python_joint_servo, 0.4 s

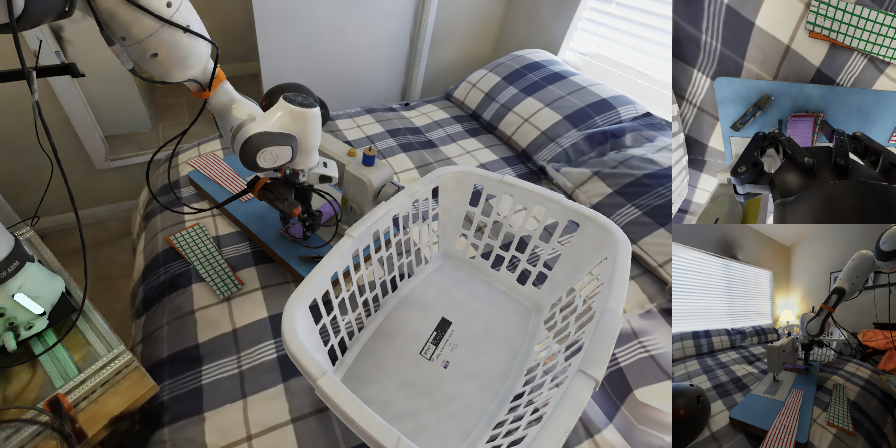R joints -35 35 9 -117 -9 147 -19, 513 -236 90, -7 5 -100, -2 100 5, 66. Camera 91 -713 732, 55 45 -70, 65 -76 2
arm.servo_j([-0.603, 0.611, 0.161, -2.048, -0.158, 2.574, -0.331])
arm.gripper.move(0.066)

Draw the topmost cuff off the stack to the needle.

arm.servo_j([-0.601, 0.609, 0.157, -2.051, -0.158, 2.580, -0.331])
arm.gripper.move(0.063)
